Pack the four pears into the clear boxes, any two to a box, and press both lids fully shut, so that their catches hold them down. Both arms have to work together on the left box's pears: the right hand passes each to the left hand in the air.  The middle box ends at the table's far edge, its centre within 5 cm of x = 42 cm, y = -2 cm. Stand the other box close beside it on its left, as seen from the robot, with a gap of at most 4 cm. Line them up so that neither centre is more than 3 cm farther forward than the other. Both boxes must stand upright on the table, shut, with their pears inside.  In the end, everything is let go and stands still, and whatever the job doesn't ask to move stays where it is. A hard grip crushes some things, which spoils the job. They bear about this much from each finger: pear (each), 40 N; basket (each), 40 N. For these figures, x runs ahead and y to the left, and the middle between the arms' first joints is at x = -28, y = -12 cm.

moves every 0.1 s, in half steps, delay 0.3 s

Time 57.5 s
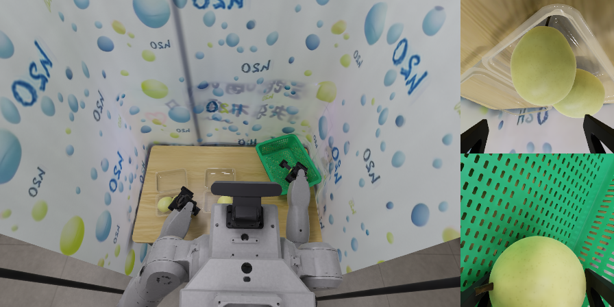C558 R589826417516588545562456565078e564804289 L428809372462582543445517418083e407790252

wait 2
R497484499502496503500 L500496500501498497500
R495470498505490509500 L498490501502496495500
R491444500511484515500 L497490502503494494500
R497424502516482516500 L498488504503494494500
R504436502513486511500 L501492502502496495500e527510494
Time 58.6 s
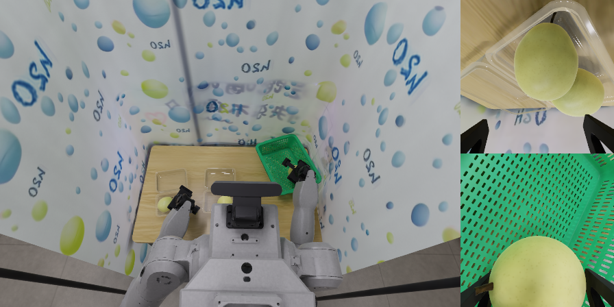C558 R586814415494586551559462571079e567804288 L428807372464583543449521416083e410792252

R474432494512482516500 L495484512506492487500
R471438493511484515500 L497484511506492490500
R462442494511486515500 L499486510506492490500e531512506
R448442490508484518500e527496499 L496488514507492489500e532514507
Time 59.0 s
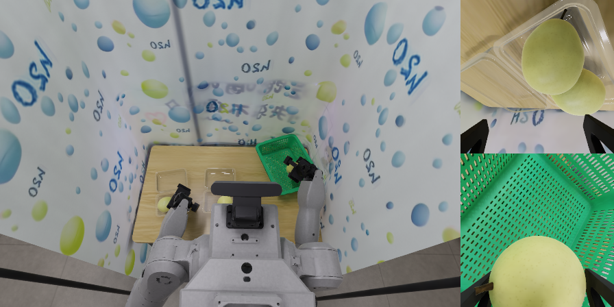C558 R581803414478581554555464576079e571803289 L427805374468584543455527415083e414793252

R442440487508482518500e536496495 L496488514506490487500
R449452483507482512500 L499490514505492488504
R451462482507486512500 L494488517506492490500
R436464481506484515500e524498489 L493488516506492490500
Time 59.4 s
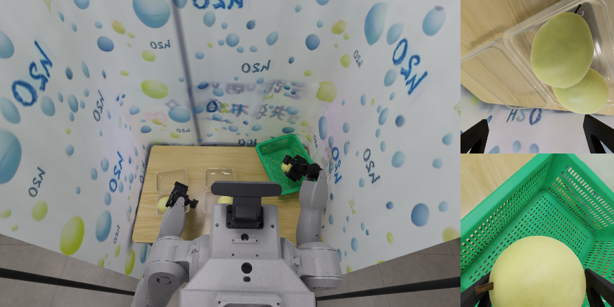C558 R570793412460574554550468581079e572803289 L426803375472585544463532413083e418795253

R448472486504488511500e539494487 L496494509505494493500
R458484482500490504500 L496496509505494493500
R462484485502492503500 L495494512506492490500
R433478478501486511500e523496492 L491492517506490490500
